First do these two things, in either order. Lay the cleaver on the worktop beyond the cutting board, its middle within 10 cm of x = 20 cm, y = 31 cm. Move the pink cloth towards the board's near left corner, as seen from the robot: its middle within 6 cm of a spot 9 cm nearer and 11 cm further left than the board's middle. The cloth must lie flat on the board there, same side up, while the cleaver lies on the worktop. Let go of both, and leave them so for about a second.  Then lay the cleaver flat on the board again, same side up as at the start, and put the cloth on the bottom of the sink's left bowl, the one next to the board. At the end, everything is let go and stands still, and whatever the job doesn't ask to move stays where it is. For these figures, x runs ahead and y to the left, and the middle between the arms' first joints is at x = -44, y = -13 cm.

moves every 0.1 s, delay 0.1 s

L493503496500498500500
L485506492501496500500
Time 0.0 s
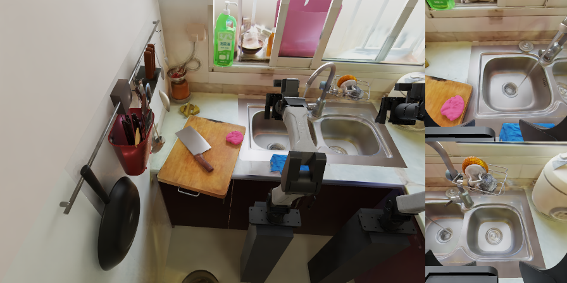C549 R677683435510565576599497489073 L568685444506567574600501491074

L466516480501490500500
L450530468499485500500
L439542460497482500500
L437544459498482500500
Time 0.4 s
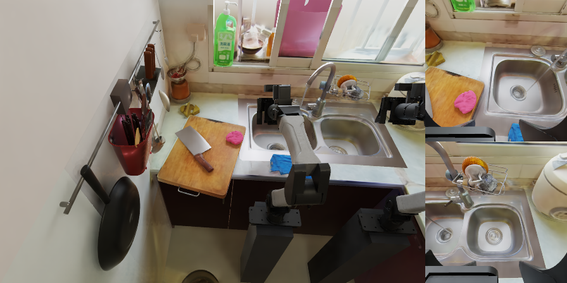C549 R677683435510565576599497489073 L553687437493562578600501508074

L437544457498482500494
L439544457498483499494
L441545458498484499500
L442546459498485498500
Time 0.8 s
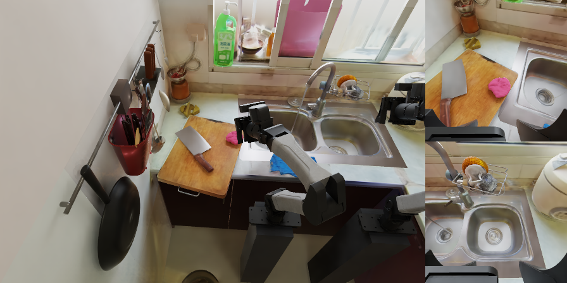C549 R677683435510565576599497489073 L528696423471559575594502535068

L447545460498487497500
L450544462499488497500
L463540470499492496495
L475539476498495494495
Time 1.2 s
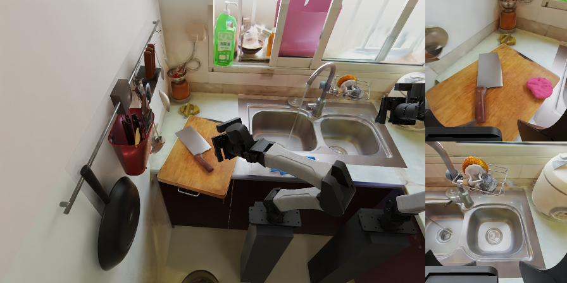C549 R677683435510565576599497489073 L506704411454555569584503554064

L490532485498498494500
L498526491498500494500
L505523495498501494500
L506521496497501494500
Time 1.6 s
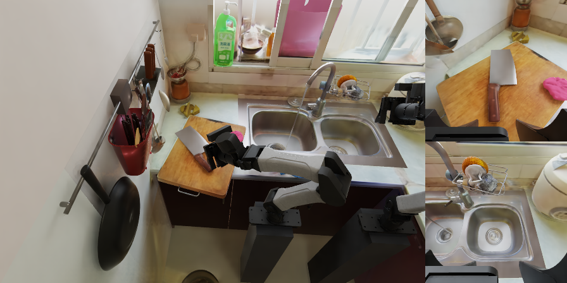C549 R677683435510565576599497489073 L502707408452555568583502556063

L507521495497501494500
L506521495497501494500
L507520495497500495500
L507520495497500495500
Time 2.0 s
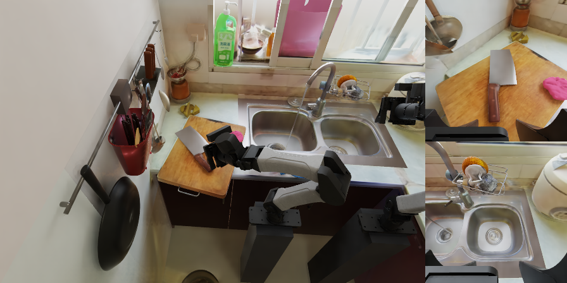C549 R677683435510565576599497489073 L502708408453556568583502556063

L506517496498500495500
L503510498499500497500
L501505499
L501502499
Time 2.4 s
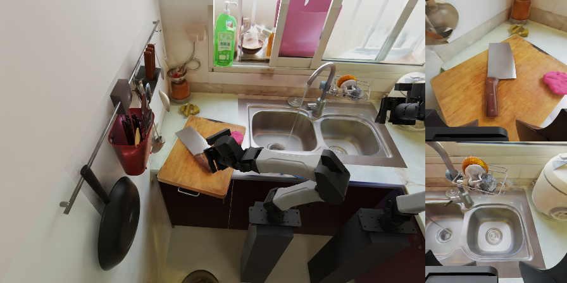C549 R677683435510565576599497489073 L503712407455559567583500556063

hold
hold
hold
hold
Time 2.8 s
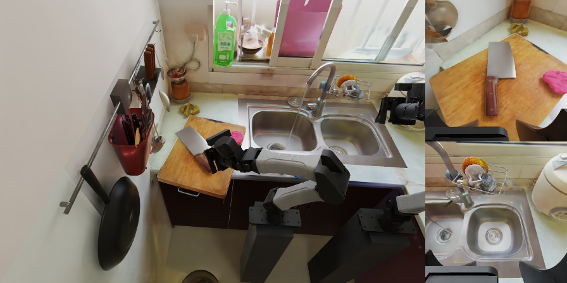C549 R677683435510565576599497489073 L504713407456559567583499556063

L492503509503500503500
L485506517506500505500
L473516532510500508500
L467526543514500508500
L468534547515500507500
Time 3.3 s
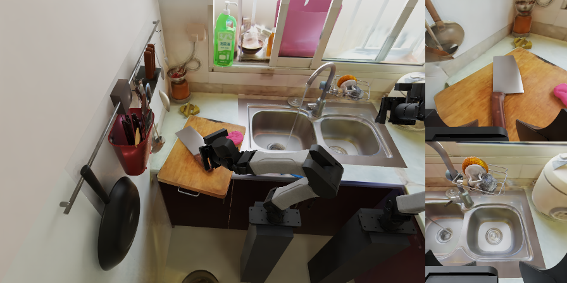C549 R677683435510565576599497489073 L491713417447540575583507555063

L472540544515499504500
L487544527507498496500
L499547512498498488500
L503533504496498489500
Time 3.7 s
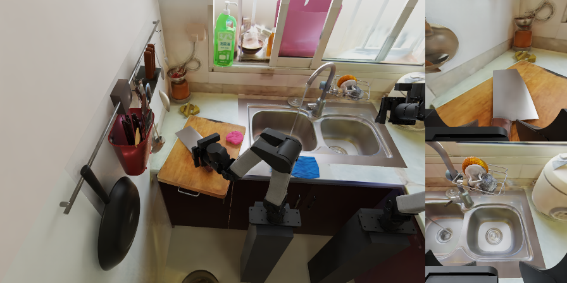C549 R677683435510565576599497489073 L485728427447532579584504554063

L500518504498498494500
L498507505500498497500
L497502506501498498500
L497501506
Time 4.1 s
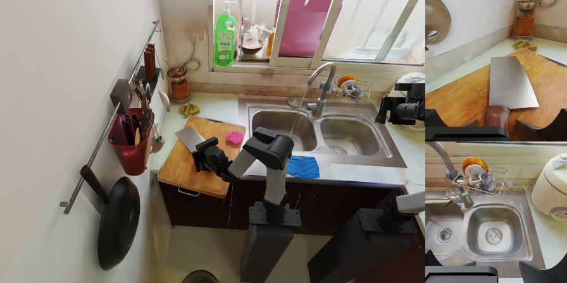C549 R677683435510565576599497489073 L486732427449536578584501555063

L497501506
L497501505
L497501505
L497500505
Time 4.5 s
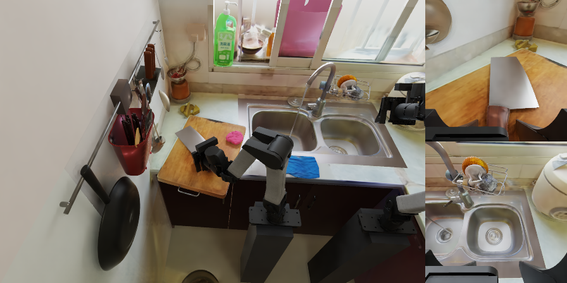C549 R677683435510565576599497489073 L485732427448536578583500555063

L498500504
L499500502
hold
hold
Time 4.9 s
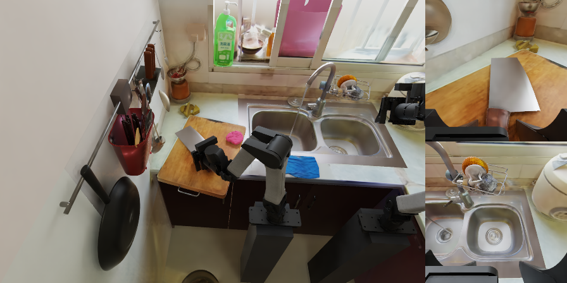C549 R677683435510565576599497489073 L485732428448536577583500556063

hold
L500500500500500500460
L500500500500500500460
L501500500500501500460
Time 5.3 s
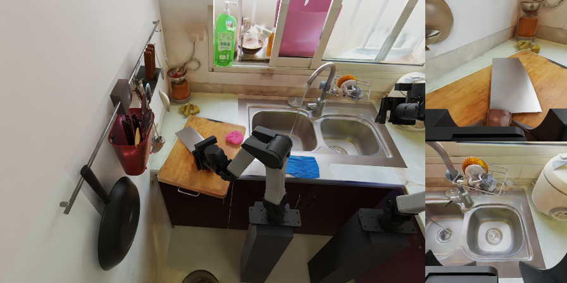C549 R677683435510565576599497489073 L484732428447536576582500557038

L502500500500501500463
L502500500500501500463
L502501500500501500463
L501489501502501502490
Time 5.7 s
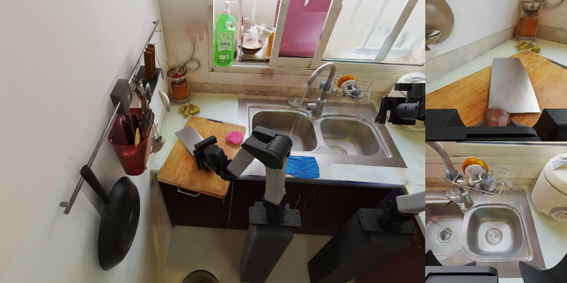C549 R677683435510565576599497489073 L484732428447536576582500557038

L500478501503501505490
L499455502507501510490
L497433503511501516490
L498416512515500522490
L501408520517500524490
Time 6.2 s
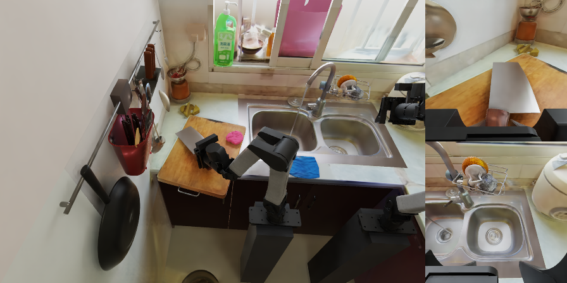C549 R677683435510565576599497489073 L485723428445530578582503557037

L514427539515496516490
L522445553512491507490
L524459564511486501490
L519460566512482500490
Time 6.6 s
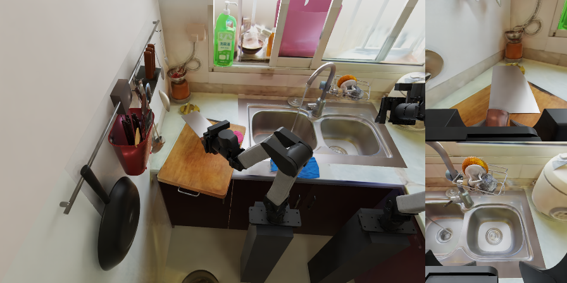C549 R677683435510565576599497489073 L497714445446523581584506554037

L512463563513478499490
L510466560513476498490
L512467561513476497490
L514465563514477497490
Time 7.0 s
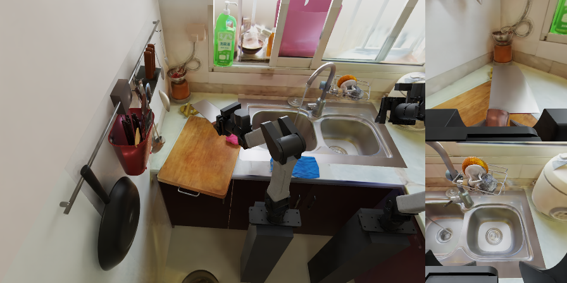C549 R677683435510565576599497489073 L508714468438527574577503563037

L516462565516477496490
L517461566517478496490
L518461566518478495490
L520461567518479495490
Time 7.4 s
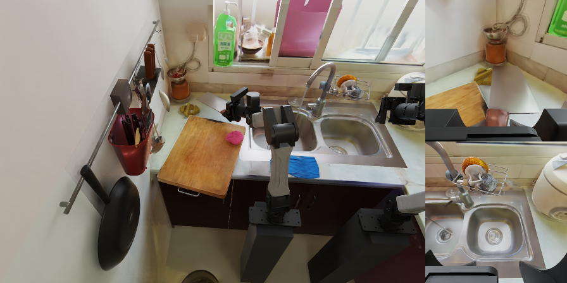C549 R677683435510565576599497489073 L519715491430530565568500573037

L518469561518480495490
L516476556517481495490
L506493536512484497490
L498506520508487500490
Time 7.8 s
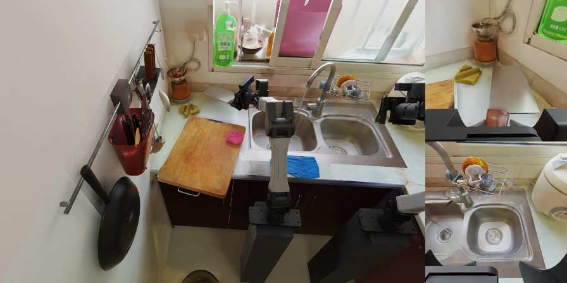C549 R677683435510565576599497489073 L529719510425534557559495580037

L491514507505489501490
L488516503502491502490
L489511502502492503490
L490505503503493503490
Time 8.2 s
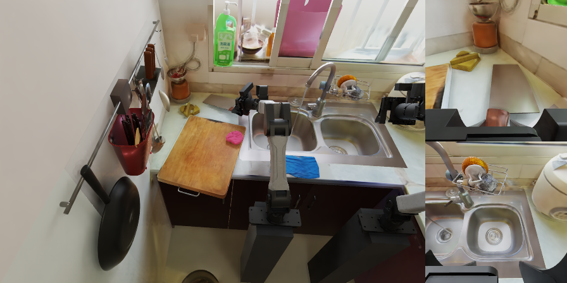C549 R677683435510565576599497489073 L529733510423537551556500583037

L491509501502495503490
L492516499500495502490
L493516497499496502490
L493514497498497502490
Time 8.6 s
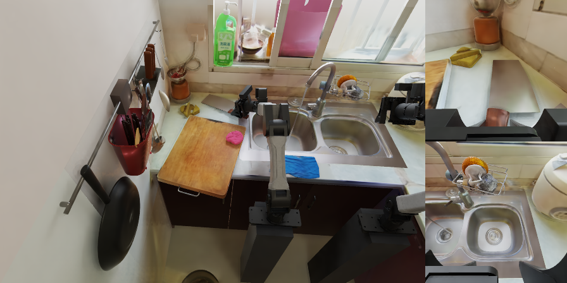C549 R677683435510565576599497489073 L528738510422537550554501584037

L493505498499497502490
L493503498500497502490
L494503498500497502521
L493503498500497502521
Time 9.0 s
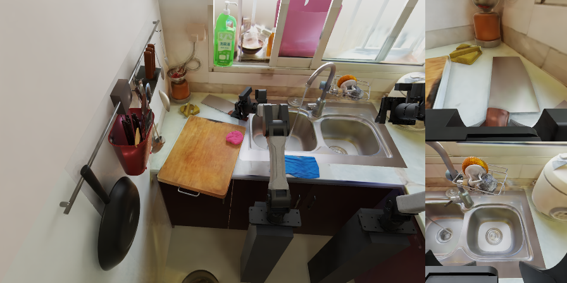C549 R677683435510565576599497489073 L528739510421537549554501584038

L493503498500497502520
L494503499
L496503499
L496503499
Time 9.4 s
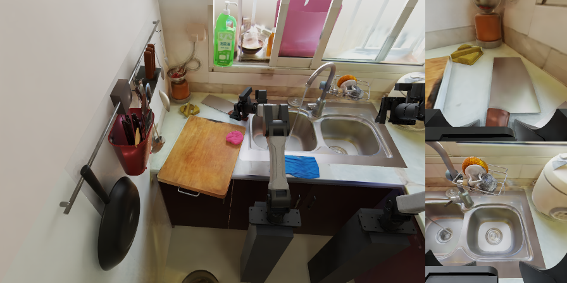C549 R677683435510565576599497489073 L528739510420536548552502585057

L497502499
L497502499
L498502499
L498502499
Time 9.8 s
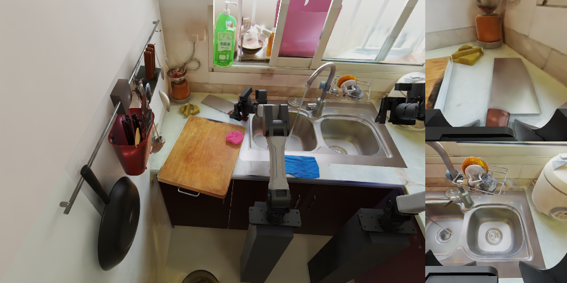C549 R677683435510565576599497489073 L528739510420536548552502585057

L498502499
L498502499
L498502499
L498502499
L498502499
L499502499
L498502499
L499502499
L499502499
L499502499
L499502499
L499493501501500500500
L499484502502500500500
L499474503505500500500
L499463505507500500500
L499443505511500500500
L501422506515500500500
L507415501512510501500
L513412495509518502500
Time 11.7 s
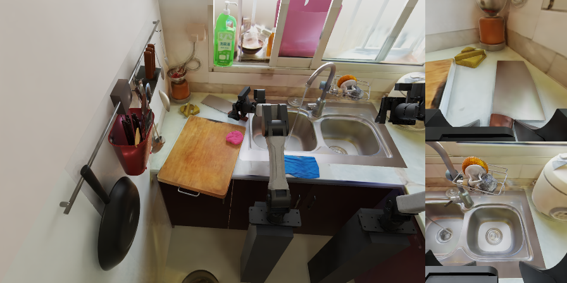C549 R677683435510565576599497489073 L525733509420534549551499586057

L515428487500530503500
L517448483492538503500
L520466479486543504500
L524473479485546505500
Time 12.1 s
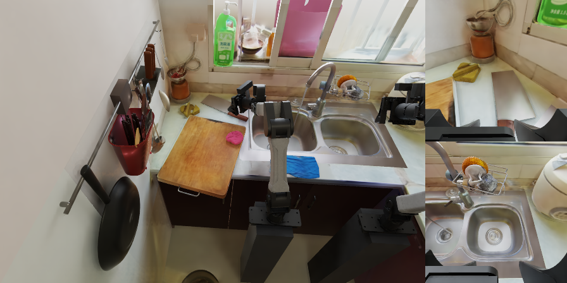C549 R677683435510565576599497489073 L525723502435538566573506568057

L528472480486549505500
L531467480488550505500
L531465479489550504500
L531466478489550504500
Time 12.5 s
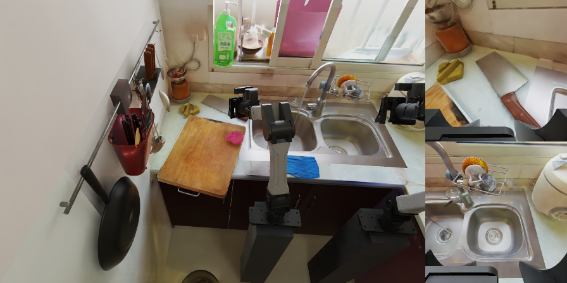C549 R677683435510565576599497489073 L528725492466555576594518530057

L531467478490551504500
L531468477491551504500
L530466480493551504495
L527458485497551505495
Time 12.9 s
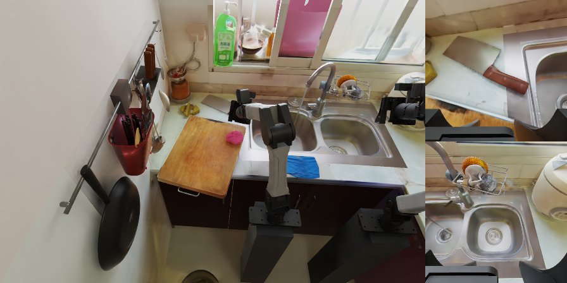C549 R677683435510565576599497489073 L532729478500576565597515481054

L524451490500550505500
L522453491501550505500
L519459494502546505500
L516468497503541505500
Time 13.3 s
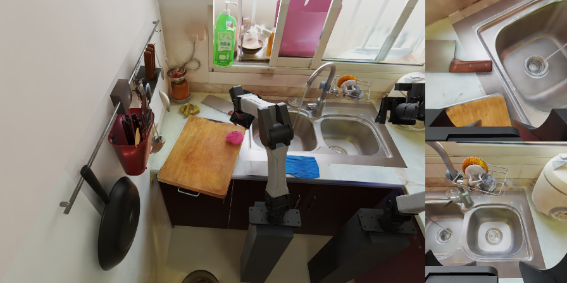C549 R677683435510565576599497489073 L537723469528584546579508439052

L513478500504532504500
L510482503505523503500
L507481506507516502500
L506480507507511502500
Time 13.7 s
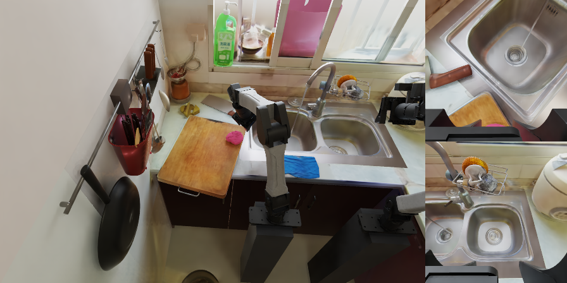C549 R677683435510565576599497489073 L539722466537586534561506421052

L506479507507508501500
L507480507506505501500
L507481507506503500500
L507481506505503500500
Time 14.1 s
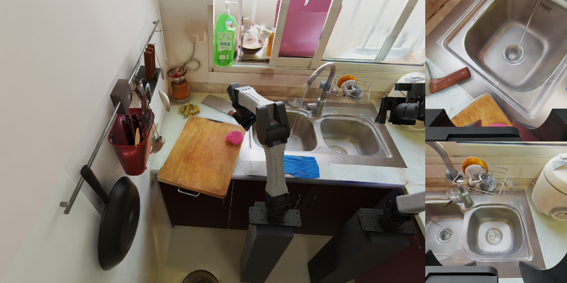C549 R677683435510565576599497489073 L539722466538586534557507418052

L507482506505502500500
L507483506505502500500
L505486503504501500500
L504487503504501500500
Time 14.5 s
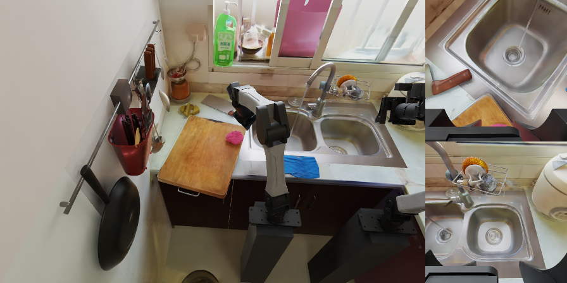C549 R677683435510565576599497489073 L539721467539586534556508418052

L503487503503501501500
L502488502503501501500
L502491501
L501496499
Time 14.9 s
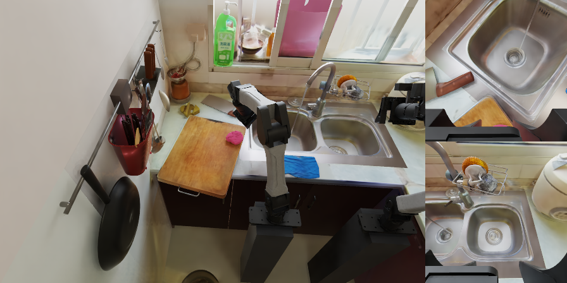C549 R677683435510565576599497489073 L540717468538585537556511418052

hold
L501503499
L501503499
L500503499
L500503499
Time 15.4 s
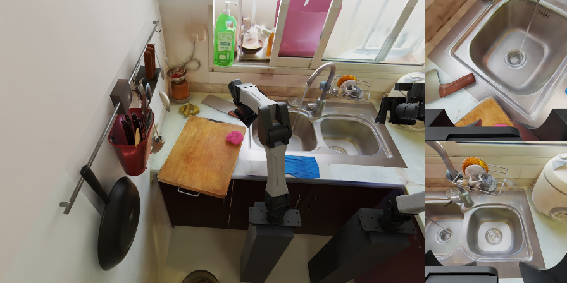C549 R677683435510565576599497489073 L540717468538584537555511418052

L500503499
L499503499
L499503499
L500503499
L500503499
L500515498496500499500
L500527497493500498500
L501539495490500497500
L501549494487500496500
L496542490489500497500
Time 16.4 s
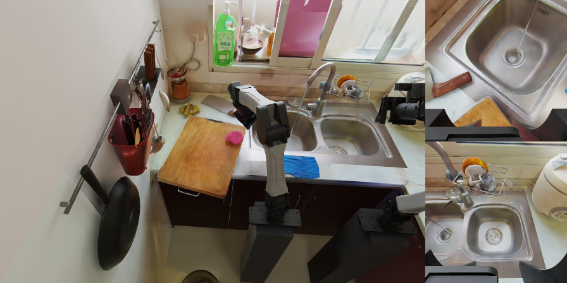C549 R677683435510565576599497489073 L540724467540586532555505417052

L490531488492500499500
L482518485495500500500
L476515479494499501500
L464514472493498503500
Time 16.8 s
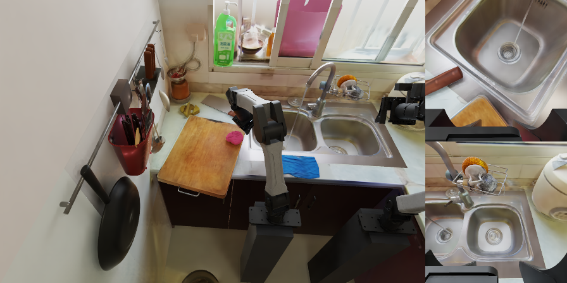C549 R677683435510565576599497489073 L538728464541587527555501416052

L458514467493499505500
L453513464493500507500
L451512462493500508500
L450509463494501509500
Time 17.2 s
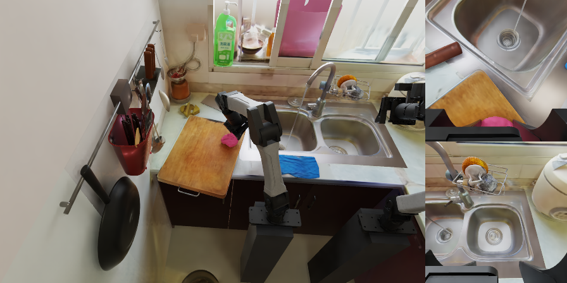C549 R677683435510565576599497489073 L525729456538589524556498417052

L451508462493501509500
L450508461493501509500
L449507461493501510500
L449506462493501510500
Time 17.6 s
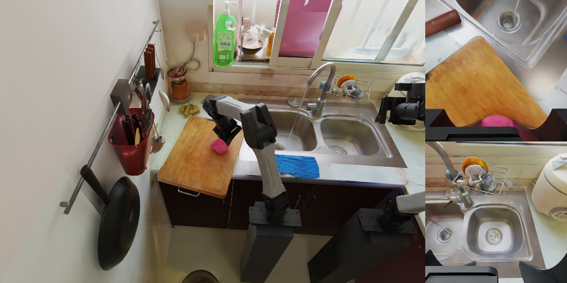C549 R677683435510565576599497489073 L512730447533592521557498418052

L449506462493502510500
L448505464493502510500
L447504465493502510500
L447505466493502510500
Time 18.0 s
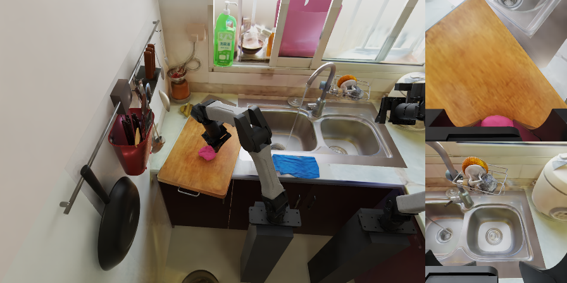C549 R677683435510565576599497489073 L498729436526595517557499418052

L448508466492502509500
L452510467492501507500
L456510469493501506500
L468510476494501505500
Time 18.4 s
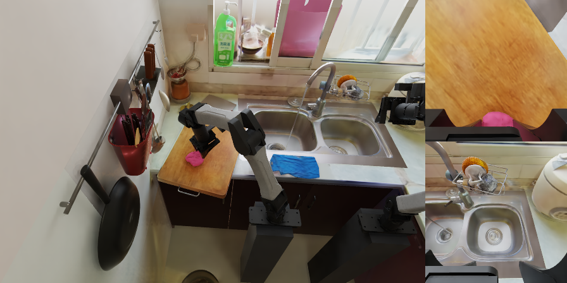C549 R677683435510565576599497489073 L484729428519597514557501418052

L478509483494501504500
L487509489495501502500
L491510492496501501500
L492510492496500500500
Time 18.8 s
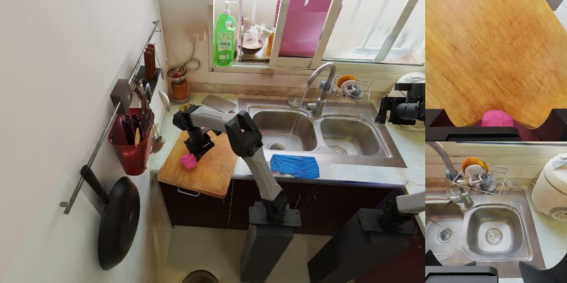C549 R677683435510565576599497489073 L480729425516598512555501416052

L493510492496499500500
L493510492496499500500
L493509492496499500500
L494508492497499500500
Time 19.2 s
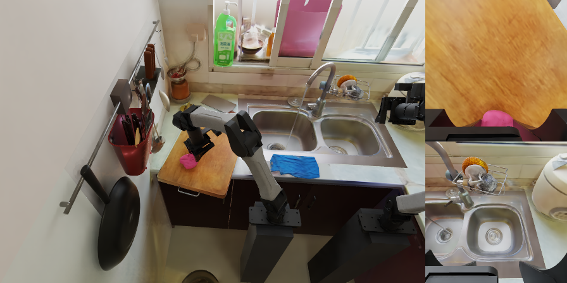C549 R677683435510565576599497489073 L479730425516598511555500416052

L496507493
L498506494
L499505497
L500505498
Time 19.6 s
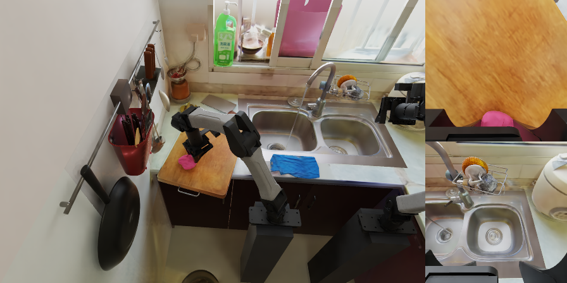C549 R677683435510565576599497489073 L478730424516598510555499417052

L500504498
L500504498
L500504498
L500504498
L501504498
L501503498
L501503498
L501503498
L501503498
L501503498
L501503498
L501503498
L501503498
L501503498
L496503494
L490502491
L491502491
L493502493
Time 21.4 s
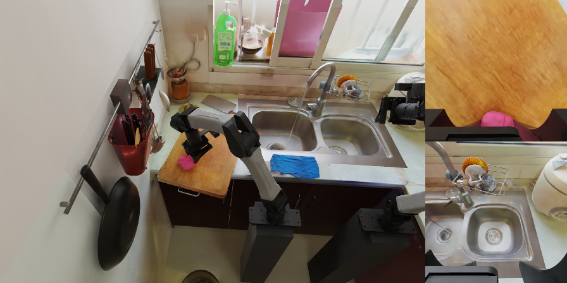C549 R677683435510565576599497489073 L476731423516598510555499417052

L498502496
L499502497
L500501497
L500500498
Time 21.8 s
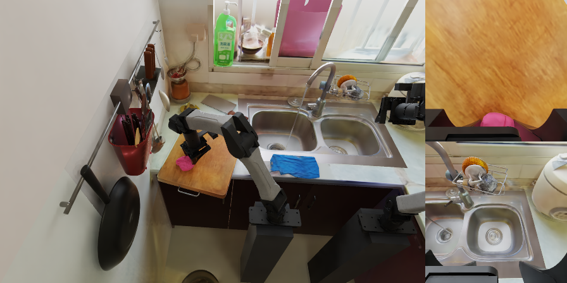C549 R677683435510565576599497489073 L476731422516598509555499417053

L500500498
L500500498
L500500498
L500500498
L500500498
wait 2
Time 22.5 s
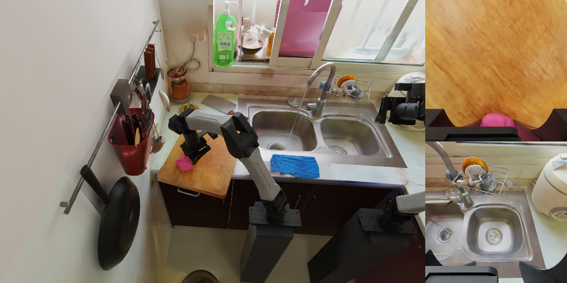C549 R677683435510565576599497489073 L476732422516598509555499417053

L500498499
L504493503501500501510
L508488508502500502510
L514470515506500506506
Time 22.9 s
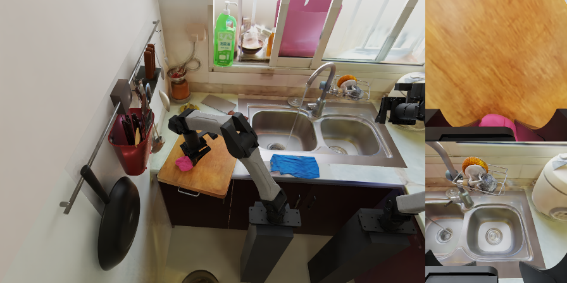C549 R677683435510565576599497489073 L476732421516598508555497417063

L519452524511500511500
L533450538517487510500
L545449553524475508500
L558460560528465502500
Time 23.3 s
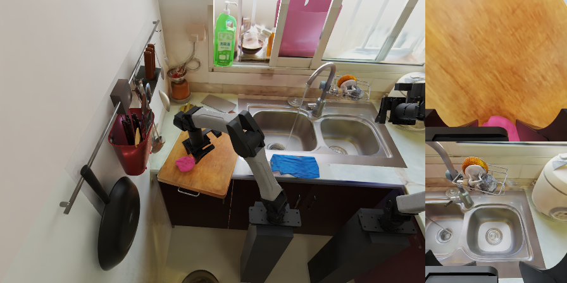C549 R677683435510565576599497489073 L480726428503599517561511422063

L569472559528460495500
L574479558529458490500
L576480557529457489500
L575478554530456489500
